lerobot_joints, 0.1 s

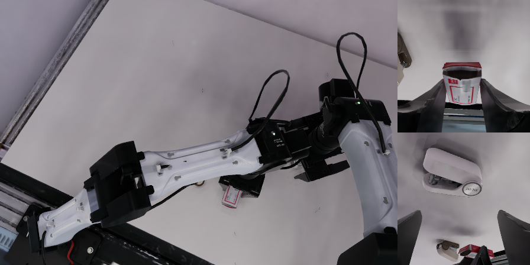R joints 18 130 111 -72 1 67, 395 -140 54, -1 -2 -100, -74 -67 2, 93. L joints -49 138 122 -78 0 -51, 267 -36 50, -3 4 -100, 5 -100 -4, 37. Camera 143 11 759, 29 12 -95, 40 -92 1
{"right_j1.pos": 18.4, "right_j2.pos": 130.0, "right_j3.pos": 111.0, "right_j4.pos": -71.9, "right_j5.pos": 1.0, "right_j6.pos": 66.9, "right_grip.pos": 99, "left_j1.pos": -48.5, "left_j2.pos": 137.7, "left_j3.pos": 121.8, "left_j4.pos": -77.7, "left_j5.pos": 0.0, "left_j6.pos": -51.0, "left_grip.pos": 40}

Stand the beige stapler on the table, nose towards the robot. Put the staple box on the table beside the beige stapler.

{"right_j1.pos": 16.4, "right_j2.pos": 131.8, "right_j3.pos": 114.4, "right_j4.pos": -72.8, "right_j5.pos": 1.7, "right_j6.pos": 73.4, "right_grip.pos": 100, "left_j1.pos": -48.9, "left_j2.pos": 137.6, "left_j3.pos": 118.1, "left_j4.pos": -72.5, "left_j5.pos": 0.3, "left_j6.pos": -51.8, "left_grip.pos": 35}
